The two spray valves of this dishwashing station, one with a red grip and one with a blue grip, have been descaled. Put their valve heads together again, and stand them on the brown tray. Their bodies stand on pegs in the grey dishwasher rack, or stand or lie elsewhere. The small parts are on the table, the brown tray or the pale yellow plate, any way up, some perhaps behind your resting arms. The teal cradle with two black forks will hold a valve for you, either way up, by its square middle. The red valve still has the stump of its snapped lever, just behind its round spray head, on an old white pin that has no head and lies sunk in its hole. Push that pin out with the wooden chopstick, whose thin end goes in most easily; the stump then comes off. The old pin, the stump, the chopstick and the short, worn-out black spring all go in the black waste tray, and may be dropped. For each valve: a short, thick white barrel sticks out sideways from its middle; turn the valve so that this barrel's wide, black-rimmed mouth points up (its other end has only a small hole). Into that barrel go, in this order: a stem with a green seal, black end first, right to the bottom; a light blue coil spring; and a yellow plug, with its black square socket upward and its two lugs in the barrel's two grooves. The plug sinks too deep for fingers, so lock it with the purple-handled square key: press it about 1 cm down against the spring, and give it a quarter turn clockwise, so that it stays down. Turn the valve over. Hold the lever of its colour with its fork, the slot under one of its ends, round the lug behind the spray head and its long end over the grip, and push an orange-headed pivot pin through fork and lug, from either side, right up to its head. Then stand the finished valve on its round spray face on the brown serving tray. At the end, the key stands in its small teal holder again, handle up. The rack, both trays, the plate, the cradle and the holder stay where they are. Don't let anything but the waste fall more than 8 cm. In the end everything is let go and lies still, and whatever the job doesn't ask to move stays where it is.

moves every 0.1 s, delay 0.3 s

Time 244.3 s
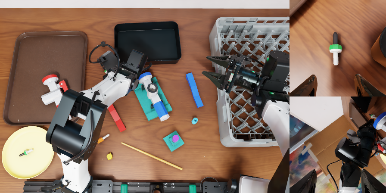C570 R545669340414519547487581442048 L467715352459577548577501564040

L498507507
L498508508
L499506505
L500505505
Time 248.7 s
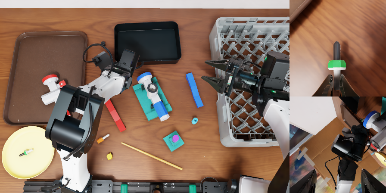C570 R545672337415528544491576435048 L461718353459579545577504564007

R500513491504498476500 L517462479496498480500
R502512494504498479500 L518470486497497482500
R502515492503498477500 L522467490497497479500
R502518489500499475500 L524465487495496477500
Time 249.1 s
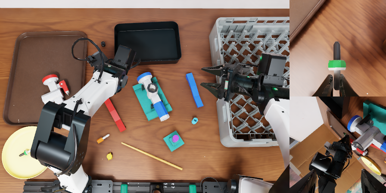C570 R544675332419543541505574432048 L462707345467586539577501563007

R501520485499499472500 L526463485493495475500
R504520486499499470500 L530462487494494474500
R506521487498500470500 L532467489492494474500
R507522487497501470500 L532471488490493474500
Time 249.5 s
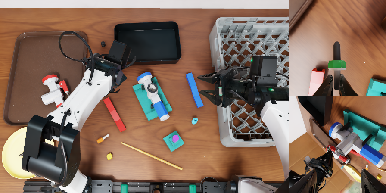C570 R542681326431563536526568431048 L467698335483595526575495566007

R508523486497501470500 L533473490489492474500
R509522486497501470500 L533476491488492475500
R509522486496503470500 L534478493487492475500
R509523486495504469500 L534482493485492476500
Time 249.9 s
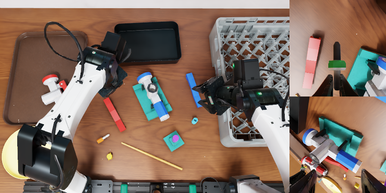C570 R540687320448579531544556430048 L472690331501599515570488571007

R509523488496505469500 L535484495485491476500
R510525489496506469500 L535483497485490476500
R511525488497506468500 L536482499485490476500
R512521487498506468500 L537481501485490477500
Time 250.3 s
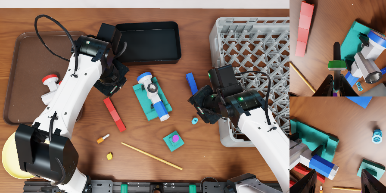C570 R539694313474593524562536430048 L481683326524597500561485578007

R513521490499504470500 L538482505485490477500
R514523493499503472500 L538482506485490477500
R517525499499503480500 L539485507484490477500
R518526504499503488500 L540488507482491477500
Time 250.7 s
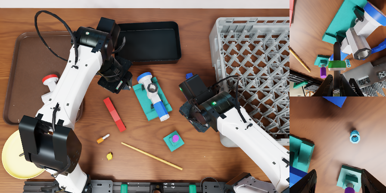C570 R538701306502598520570513430048 L489679325543590489552486584007

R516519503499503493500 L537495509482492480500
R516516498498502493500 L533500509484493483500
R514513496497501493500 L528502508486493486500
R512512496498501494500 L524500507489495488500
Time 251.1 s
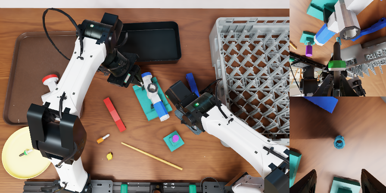C570 R540706307513597519570505429048 L499677328560577480543490590007

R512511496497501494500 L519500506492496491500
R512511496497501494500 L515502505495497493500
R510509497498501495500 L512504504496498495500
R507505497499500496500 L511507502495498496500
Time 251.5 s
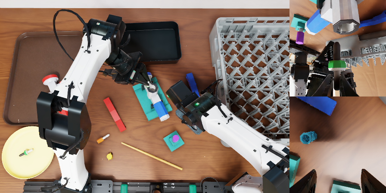C570 R541707307514597519570504428048 L503679329567570475538497593007

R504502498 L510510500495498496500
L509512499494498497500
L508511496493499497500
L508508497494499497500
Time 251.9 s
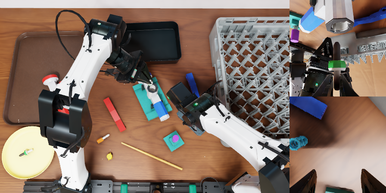C570 R543709306518597518569500428048 L504680331570568476537495593007

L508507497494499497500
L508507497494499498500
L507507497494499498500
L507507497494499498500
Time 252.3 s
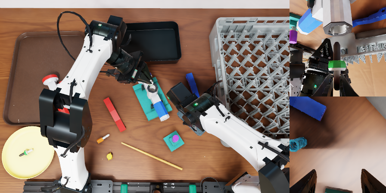C570 R544709306519597518569500428048 L505681331570567476536495593007

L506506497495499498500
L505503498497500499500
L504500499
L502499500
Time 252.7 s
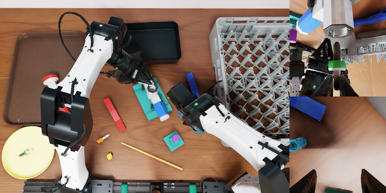C570 R544709306519597518569500428048 L505683330571565474535499594007

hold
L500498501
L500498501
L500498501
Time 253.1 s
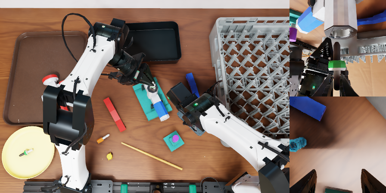C570 R544709306519597518569500428048 L506683330572564473535500594007

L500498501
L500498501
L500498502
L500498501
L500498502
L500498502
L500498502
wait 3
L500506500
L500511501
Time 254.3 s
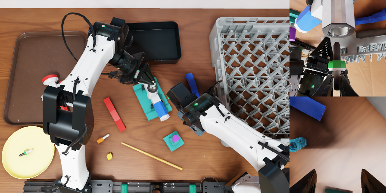C570 R544709306519597518569500428048 L506683330572564474535499594007

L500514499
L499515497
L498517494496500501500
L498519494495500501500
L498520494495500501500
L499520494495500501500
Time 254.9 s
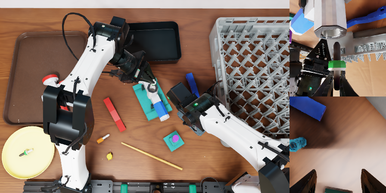C570 R544709306519597518569500428048 L507683332572565476535496594007

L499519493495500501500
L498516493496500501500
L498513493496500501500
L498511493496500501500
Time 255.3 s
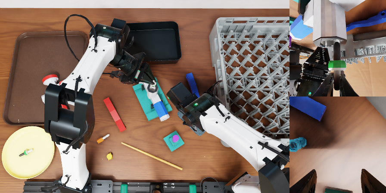C570 R544709306519597518569500428048 L507687332572565475535496594007

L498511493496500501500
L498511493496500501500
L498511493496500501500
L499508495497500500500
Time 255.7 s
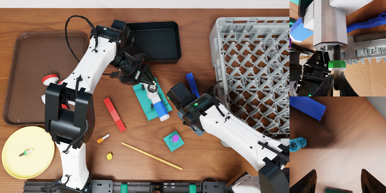C570 R544709306519597518569500428048 L507687332572565475535496594007

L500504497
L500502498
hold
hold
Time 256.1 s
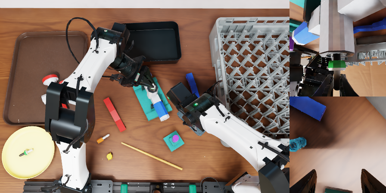C570 R544709306519597518569500428048 L507690331572564473535499594007

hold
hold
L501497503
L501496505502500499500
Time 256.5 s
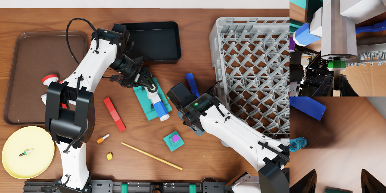C570 R544709306519597518569500428048 L506690330572564473535500594007

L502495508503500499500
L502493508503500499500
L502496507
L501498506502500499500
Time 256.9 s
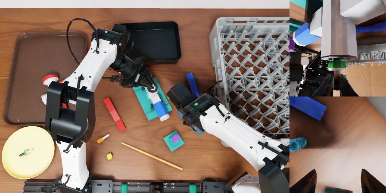C570 R544709306519597518569500428048 L507690330572564473535500594007

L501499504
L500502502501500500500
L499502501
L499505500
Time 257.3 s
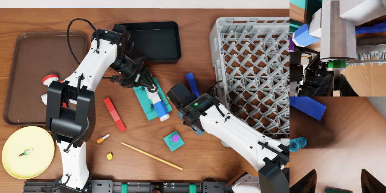C570 R544709306519597518569500428048 L507691331572564473535500594007

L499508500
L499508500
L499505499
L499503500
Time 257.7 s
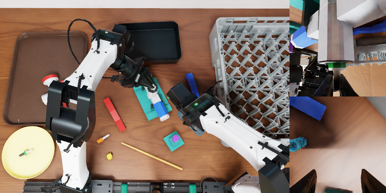C570 R544710306519597518569500428048 L507692331572564473535499594007

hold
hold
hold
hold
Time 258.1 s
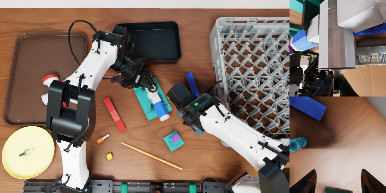C570 R544710306519597518569500428048 L507693331572564473535499594007

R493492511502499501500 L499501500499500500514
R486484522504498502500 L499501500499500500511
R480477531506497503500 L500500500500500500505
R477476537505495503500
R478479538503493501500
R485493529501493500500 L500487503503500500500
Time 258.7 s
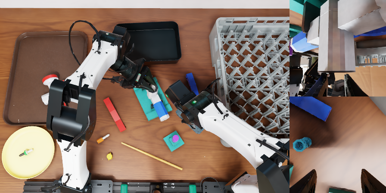C570 R540707310517597520570502429048 L507694331572564473535500594017

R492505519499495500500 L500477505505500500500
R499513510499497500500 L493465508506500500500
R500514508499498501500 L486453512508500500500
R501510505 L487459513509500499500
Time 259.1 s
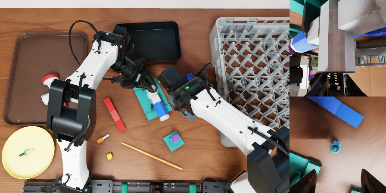C570 R536706318517597520575500434048 L507694331572563472535501594017

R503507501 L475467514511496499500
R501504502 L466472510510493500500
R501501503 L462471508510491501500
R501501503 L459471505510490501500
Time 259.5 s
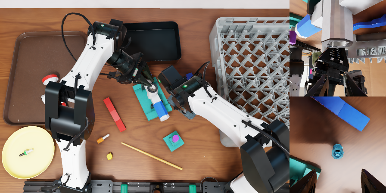C570 R536709319516597519576500435048 L504686332572563473535501594017

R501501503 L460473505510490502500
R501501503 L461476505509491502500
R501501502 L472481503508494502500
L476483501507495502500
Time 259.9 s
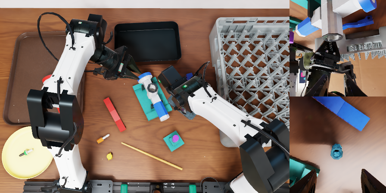C570 R536709319516597519576500435048 L493679336575564485525494597017

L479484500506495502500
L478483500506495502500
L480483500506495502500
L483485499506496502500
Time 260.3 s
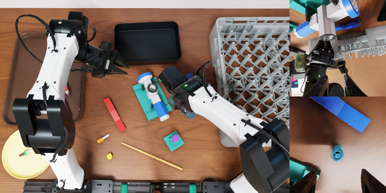C570 R536709320516597519576501435048 L484674338576565496516488598017

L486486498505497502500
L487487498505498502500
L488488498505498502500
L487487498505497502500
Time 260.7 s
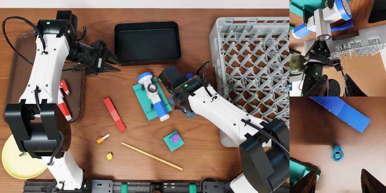C570 R536709320516597519576501435048 L479672339576565501511485598017

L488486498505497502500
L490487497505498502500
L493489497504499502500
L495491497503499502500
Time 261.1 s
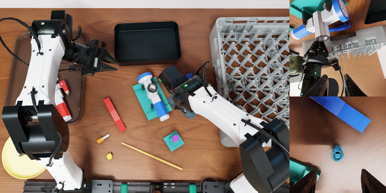C570 R536709320516597519576501435048 L476671340576565504509483598017

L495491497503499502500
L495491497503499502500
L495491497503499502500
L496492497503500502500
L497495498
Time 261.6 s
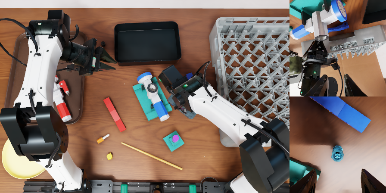C570 R536709320516597519576501435048 L475670340576565505509482598017

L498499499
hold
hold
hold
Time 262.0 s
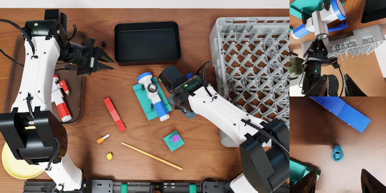C570 R536709320516597519576501435048 L475668339575566507509480598017

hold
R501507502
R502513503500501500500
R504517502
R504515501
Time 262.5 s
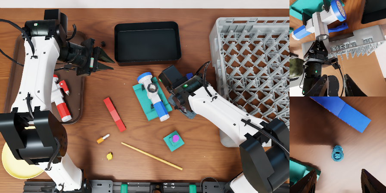C570 R536710320515597520576501435048 L474668339575566507509480597017

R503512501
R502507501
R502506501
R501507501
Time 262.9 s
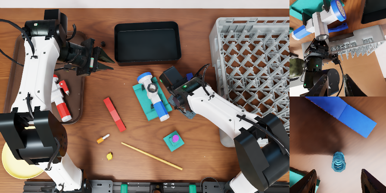C570 R537715321516597520575501434048 L474668339575566507509480597017

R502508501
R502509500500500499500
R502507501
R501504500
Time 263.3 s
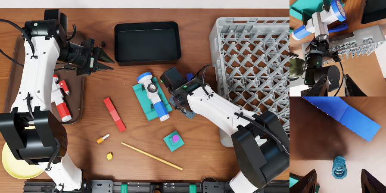C570 R537717322516597520575501434048 L474668339575566507509480597017

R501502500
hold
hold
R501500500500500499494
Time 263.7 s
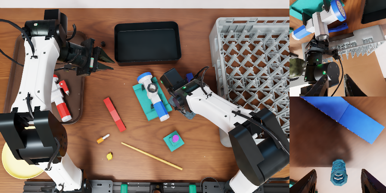C570 R537719322516597519575501434048 L474668339575566507509480597017

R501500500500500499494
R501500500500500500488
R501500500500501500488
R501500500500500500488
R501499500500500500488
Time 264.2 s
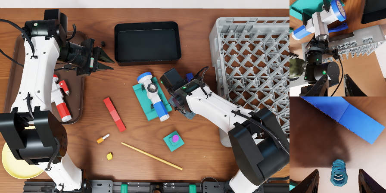C570 R537719322516597519575501434040 L474668339575566507509480597017

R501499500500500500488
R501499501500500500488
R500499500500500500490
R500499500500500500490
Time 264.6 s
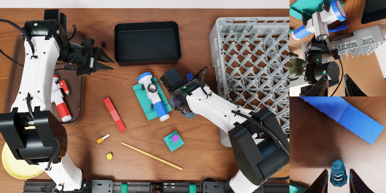C570 R537719322516597519575501434020 L474668339575566507509480597017

R500499500501500500494
R500499500500500500494
R500500500500500500494
R500499500501500500504
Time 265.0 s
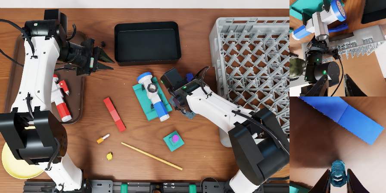C570 R538719322516597519575501434017 L474668339575566507509480597017

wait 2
R497485503502500501500 L490503501502500502538
R493470505503499502500 L480506501505500505537
R489459509506499503500 L474508501507500507518
R482448515508497505500 L467512499509502509500
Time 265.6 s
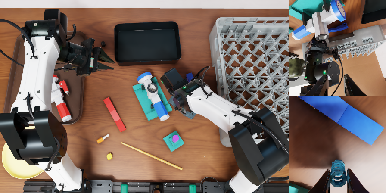C570 R538719322516597519575501434017 L474668339575566507509480597036

R481444515508497505500 L463517497509504511500
R479445512506495504500 L458522496509504513500
R483459510506496504500 L470521495506504510500
R480462510505495503500 L470520495506505511500
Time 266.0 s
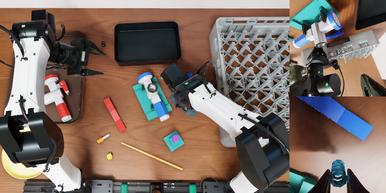C570 R537711322516597519575500434017 L465668340571569514509473596054

R478461508503494502500 L466520496507506512500
R473457511503492502500 L459522497508505514500
R478470511503494502500 L469520496506505511500
R477475510502493502500 L470522495504505511500
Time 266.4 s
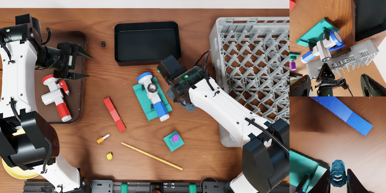C570 R533698323515597521578501438017 L453672340564575519514465593054

R475474508501492501500 L468523496504506512500
R469467510502490502500 L460526497505506513500
R473473509502492502500 L468525496503505511500
R471480509501491502500 L468527496501506511500
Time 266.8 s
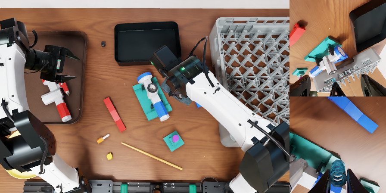C570 R527689326513597523582503443017 L442675340556580523520460589054

R468485509500489501500 L466529497501506511500
R462485509499487501500 L458531500502506513500
R469487506499489501500 L466529500500505510500
R472498505499491502500 L466528499499505511500
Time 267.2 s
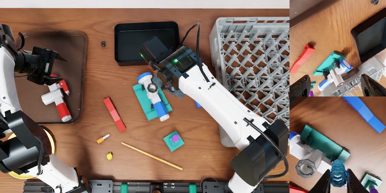C570 R520682329510596525586504449017 L432678340548583527527456586054

R474508505499491501500 L462526501500506513500
R472515504498491501500 L455525502502506515500
R476512503498492501500 L464521502501505512500
R482510502499495502500 L464520502500506512500
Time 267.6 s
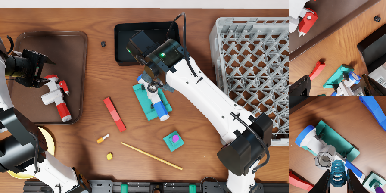C570 R512680331509596525591502458017 L419683340539587530535456583054

R486508502500496503500 L461520503500506513500
R489512500500497503500 L453523503501506515500
R492513497499498501500 L464521501499505512500
R494508495498498501500 L464521500498505512500
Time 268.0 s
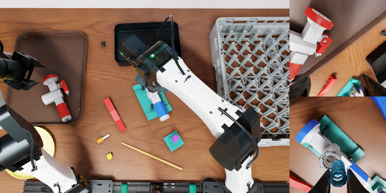C570 R509685332509597524593500463017 L410686340531590531541458581054

R493502496 L461522502498506513500
R493501496 L453524502498506515500
R493500496 L463522500497505511500
R492499497 L463519499496505512500
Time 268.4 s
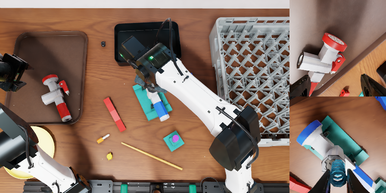C570 R508688332509597524593501463017 L398689340522592532549462578054

R493499498 L459516501497504513500
R495499499 L452516501497504515500
R497499500 L459517499496503513500
R498499501 L459517498495503513500
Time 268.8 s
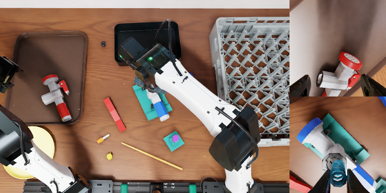C570 R507688332508597523593501464017 L387692340512594531556468576054

L456515498495503513500
L463514499495502511500
L461515497495502512500
L458516498494502513500
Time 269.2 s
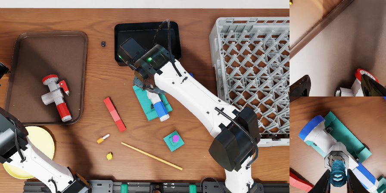C570 R506688331507597523594502465017 L373693340500595530561476575054

L465515498495502510500
L462518496493502511500
L458520495492503512500
L453521495491503513500
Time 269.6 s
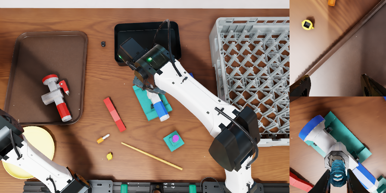C570 R506688331507597523594502465017 L364694339491595529564483575054

L464521494492503510500
L475527497492504507500
L483531501492505504500
L486534503493505503500
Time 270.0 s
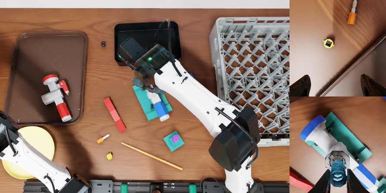C570 R506688331507597523594502465017 L352696338482595525566493574054

L490530502494503502500
L495526502495503501500
L498523503496502500500
L499524504497502500500
